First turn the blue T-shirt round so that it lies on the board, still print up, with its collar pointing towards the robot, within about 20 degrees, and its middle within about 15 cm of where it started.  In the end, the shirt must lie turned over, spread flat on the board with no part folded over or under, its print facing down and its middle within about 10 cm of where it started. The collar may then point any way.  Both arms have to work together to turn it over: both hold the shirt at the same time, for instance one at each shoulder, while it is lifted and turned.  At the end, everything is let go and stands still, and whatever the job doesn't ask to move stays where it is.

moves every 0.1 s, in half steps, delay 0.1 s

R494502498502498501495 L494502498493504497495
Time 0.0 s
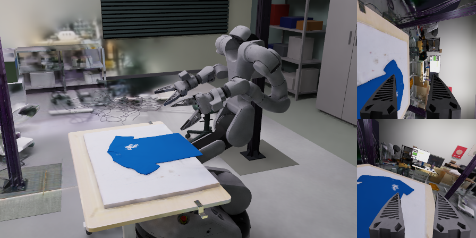C520 R471653754413538467455469584119e631617793 L493639638414539466464408485118e640643699

R487502495504496500495 L487502495483510494495
R476506489509492499486 L477508493471518487486e505522384
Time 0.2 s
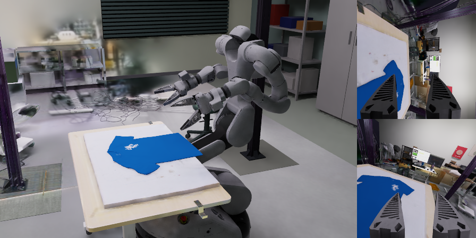C520 R471654754414538467454468583116e630618793 L493639637414539466463408489116e640644696

R467502486512490502490 L465506496461526483490e500522357
R457502478514486503482 L460510494452532480482
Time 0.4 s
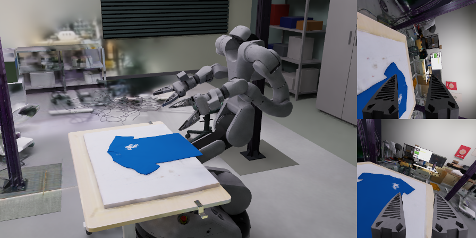C520 R469655753415540466452466581105e626623795 L490641637414540468458409501105e640646686

R454508474516484502488 L455510496446538478488
R451508471516484502481 L456512498443540476481
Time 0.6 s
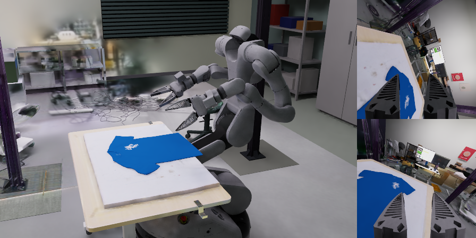C520 R465656751417541463448462576092e620630798 L487643636414541471452415521093e639647672

R450508468515484501489 L458512499442542478488e478462340
R449512464515482501481 L462518505444542479481e485442345
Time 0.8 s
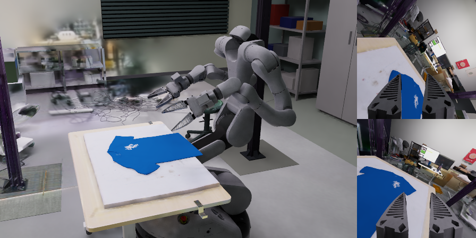C520 R461657748419544461443458571079e611638801 L483645637413543475450425543080e636646658

R450512462516482502488 L466522506444544479488
R451514458515482501482e395546518 L469524514446546480482
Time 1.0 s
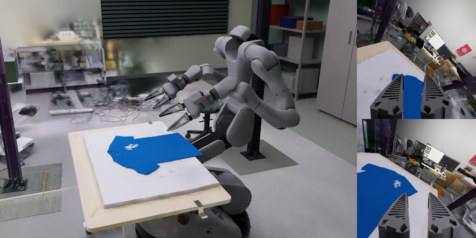C520 R456659744422546458439455565066e601644804 L480648637413544479453439564066e634640643

R454516451513480500489e395540512 L471526515448546480489
R454520445513480499483 L475530523451548482482e464414401
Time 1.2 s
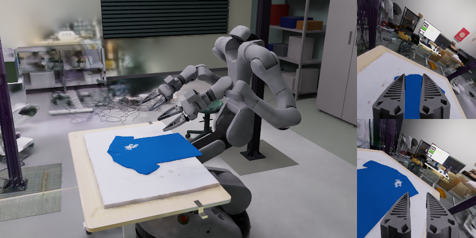C520 R452661740425548455435452559054e591648806 L478652639413547485461455580054e631634632

R456522441513480499489 L478534524451550484488e461410409
R456524435513480499483 L486542531451552484483
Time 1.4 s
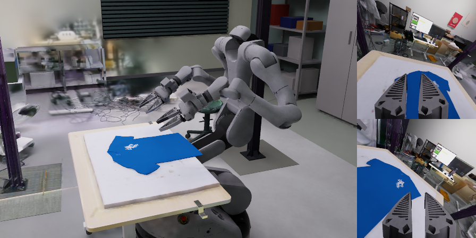C520 R449664734429551452430451552042e581651807 L476655642414550492474471592041e627627623

R457528431512478496490 L490546539453554483490
R457530420513476494485 L496550550459556485485
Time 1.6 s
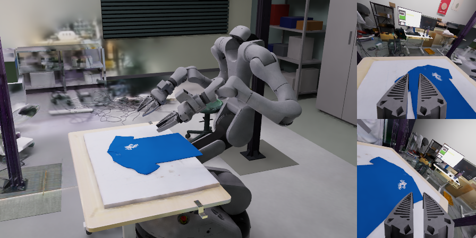C520 R446668727434554449425450544030e570653807 L476661646416554499491487599030e623619617

R461534411511476493491 L499550555461556485491
R462538396508474490487 L511562574467560486487
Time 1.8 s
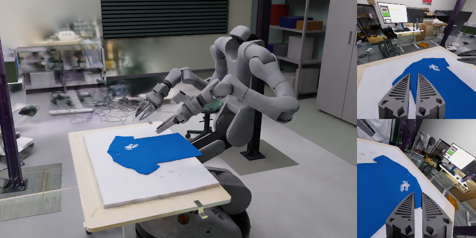C520 R443672718440559446420451535020e559653806 L476667652420559508511500599020e618612612

R466542385506474489493 L513560580470562489492e439428464
R469540377504474489494 L523566592478558490493
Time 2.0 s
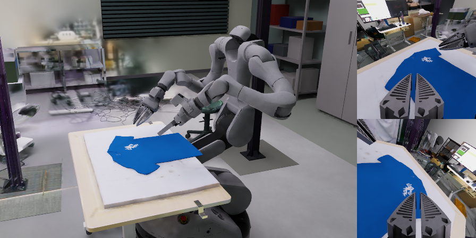C520 R441678708448563442415454526011e548653802 L479675661426565519533509594011e612606608

R475542373501474485500 L522558596486554493500
R482540372499476485500 L527552604496550494500
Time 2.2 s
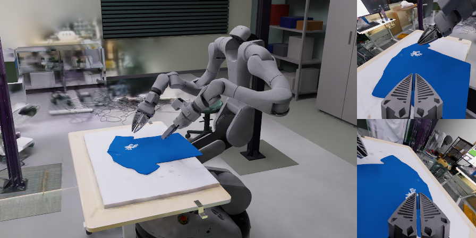C520 R439684696457567439411458517005e539653796 L484684670435570529552513585005e606602606

R485538373499478485500 L527550606500544494500
R492530390497482486496 L524546590504534495496
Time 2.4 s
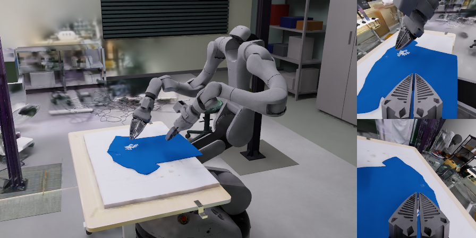C520 R438690683466569436407464510004e531651788 L488691681443573539566512574003e601603606

R494522408496486488500 L517534579506526496500
R500514432497490490500 L513526556505518498500
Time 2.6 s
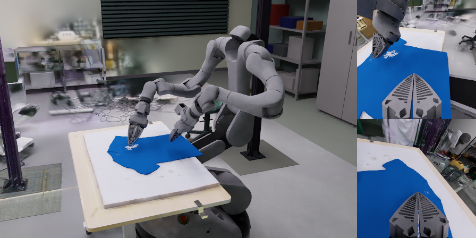C520 R437693674473570434405468505000e526649781 L492696690450573546574509566000e597606606

R502508449498494493500 L508516541505512498500
R502500471 L503506520
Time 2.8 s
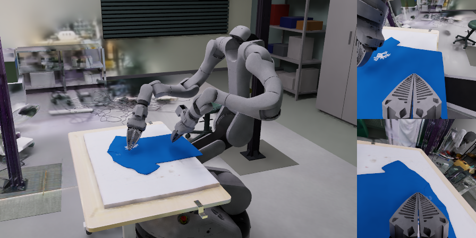C520 R437695668477571433404471502000e523647776 L494699696454573550578506562000e595608607

R503496486 L498500506
R502496494
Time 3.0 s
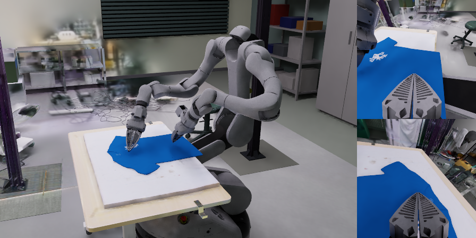C520 R437696666478571433404472502000e522647774 L494699697455573552579505561000e594609607

R502498494
R502498494
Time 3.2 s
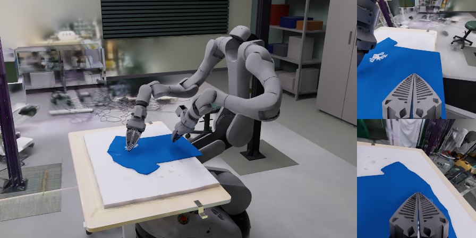C520 R437696666478571433404472502000e522647774 L494699697455573552579505561000e594609607

R501498496
hold
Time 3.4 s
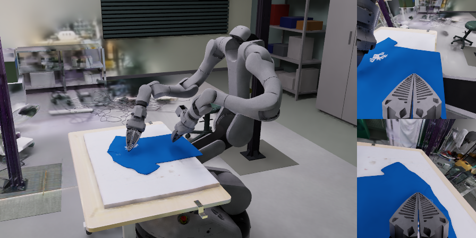C520 R437695666478571433404472502000e522647774 L494699697455573552579506561000e594609607

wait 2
R503504499 L499504502
R503508497 L499508502
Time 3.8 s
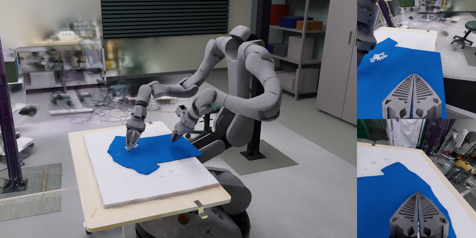C520 R437695665478571433404472502000e522647774 L494699697455573552579506561000e594609607

R503512499500498500500 L499508502499500502500
R500510500 L499506502
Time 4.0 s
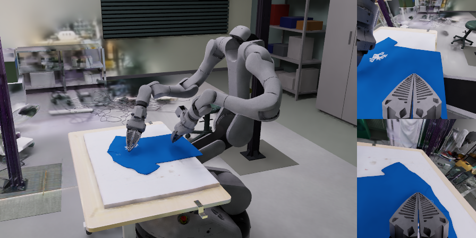C520 R438696665479571433404472501000e522647774 L494700697455573552579506561000e594609607

R499510502 L502510501
R497512501 L500512500
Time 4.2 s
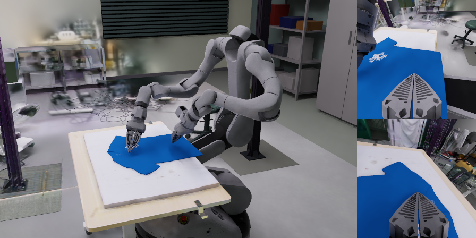C520 R438697665479571432404472500000e522647774 L493700698455573552579507561000e594610607

R497514501 L501512498
R499510502 L500508500
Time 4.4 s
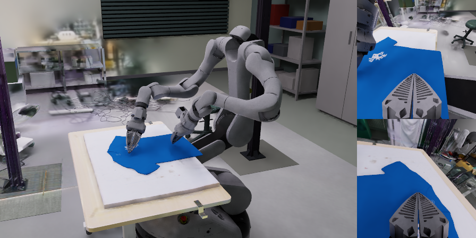C520 R438698665479571432404472500000e522647774 L493701697454573552579507561000e594610608

R502510501 L502510501
R502512501 L502512501
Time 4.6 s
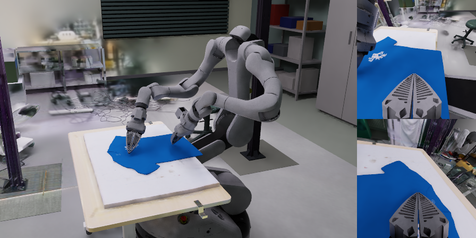C520 R438698665479571432404472500000e522647773 L493702697454573551579507561000e594610608

R499516502 L502512501
R499512502 L500508500
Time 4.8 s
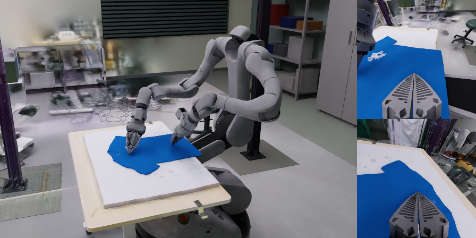C520 R438699665479571432404472500000e522647773 L493703697454573551579507561000e594610608

R499512502 L500508500
R502512501 L500512500
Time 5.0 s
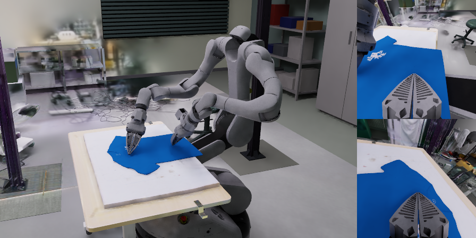C520 R438700665479571432404472500000e522647773 L493703697454573551579507561000e594611608

R501516503 L502514501
R501514503 L503510499
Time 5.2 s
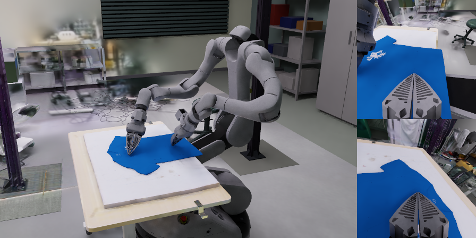C520 R438700665479570432404472500000e523647773 L493704697454573551579507561000e594611608

R501514503 L503510499
R501516503 L504512500
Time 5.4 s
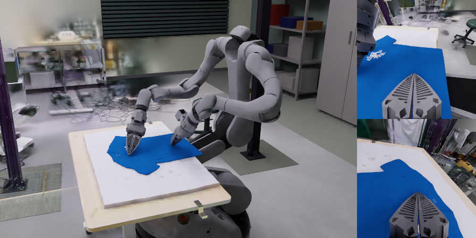C520 R438701665479570432404472500000e523647773 L493705697454572552579507561000e594611608

R500500500 L500500500
R500500500 L500500500
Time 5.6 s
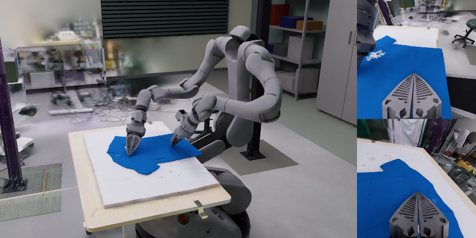C520 R437701664479570432404472500000e523647773 L493705698454572552579507561000e594611608

hold
hold
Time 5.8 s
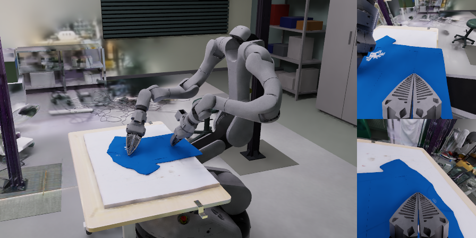C520 R438701664479570432404472501000e523647773 L493705698454572552579507561000e593612608

R499504502
R499504502 L503502499
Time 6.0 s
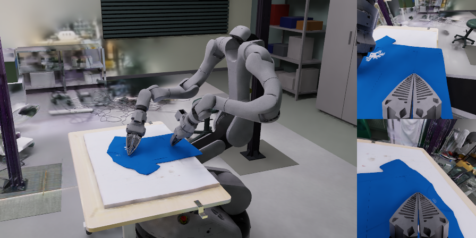C520 R438701664479570432404472501000e523647773 L493705698454572552579507561000e593612608

R499504504
R498504510 L508502496
R498504516 L513502494
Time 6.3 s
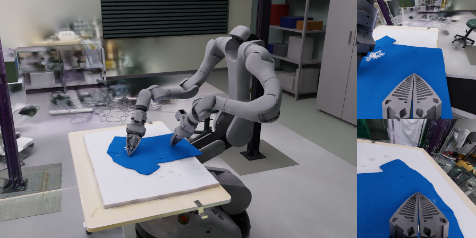C520 R438701664479570432404472501000e523647773 L493705698454572551579507561000e593611608

R494502521 L514502490
R492502522 L511500487
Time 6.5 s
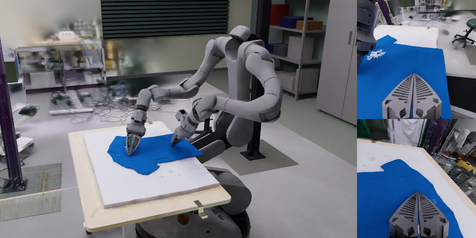C520 R438701665479571432404472500000e523647774 L494705697454573551579507561000e594611608

R490502528 L513500483
R490502533 L514502480
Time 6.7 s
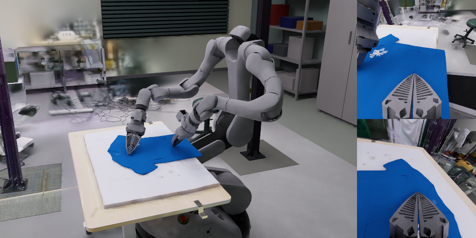C520 R437701667479571432404472501000e523647775 L494705695454573551579507561000e595609607

R489502541 L514502473
R490502545 L516502468
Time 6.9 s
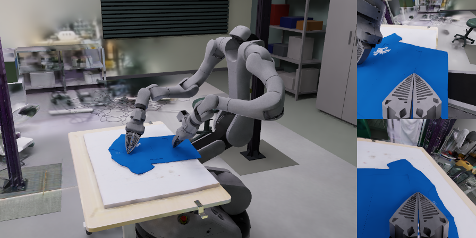C520 R436701670479571432404472501000e522647776 L495705693454573551579507561000e597607607

R491502552 L513504460
R494502555 L512504455
